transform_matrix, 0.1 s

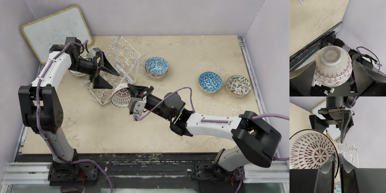R 267 67 254, 47 88 8, 53 -35 77, 6. L 327 137 218, 3 -88 -48, 30 -45 84, 68. Camera -165 15 963, 48 -1 -87, 0 -100 1
right matrix: -0.708 0.528 0.469 0.267 0.324 -0.348 0.880 0.067 0.628 0.775 0.075 0.254; gripper: 0.006
left matrix: 0.954 0.299 0.032 0.327 0.170 -0.449 -0.877 0.137 -0.247 0.842 -0.479 0.218; gripper: 0.068

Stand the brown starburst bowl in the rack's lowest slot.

right matrix: -0.714 0.519 0.470 0.266 0.317 -0.360 0.878 0.065 0.625 0.775 0.092 0.260; gripper: 0.000
left matrix: 0.956 0.290 0.034 0.328 0.166 -0.442 -0.881 0.137 -0.241 0.848 -0.471 0.220
